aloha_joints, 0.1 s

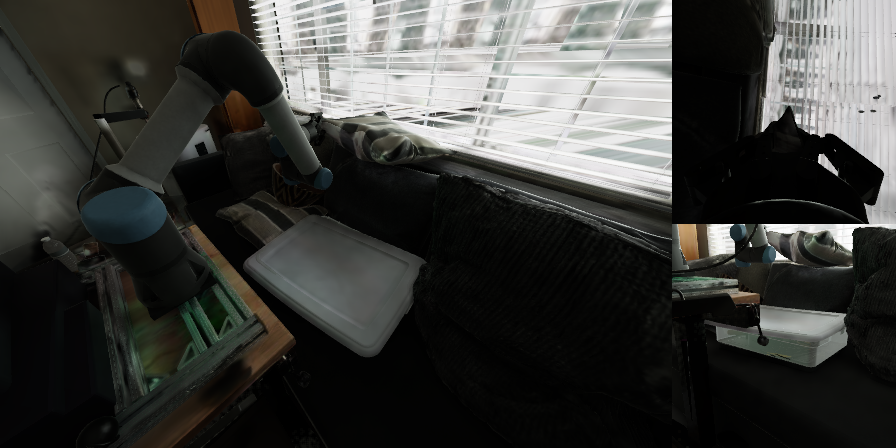R joints -173 -36 100 -243 -83 -95, 736 258 627, 97 24 -2, 0 8 100, 23. Camera 40 -546 905, 53 59 -61, 72 -70 -6
[-3.014, -0.627, 1.746, -4.237, -1.457, -1.649, 0.28]

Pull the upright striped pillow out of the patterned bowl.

[-3.010, -0.590, 1.711, -4.232, -1.469, -1.624, 0.75]
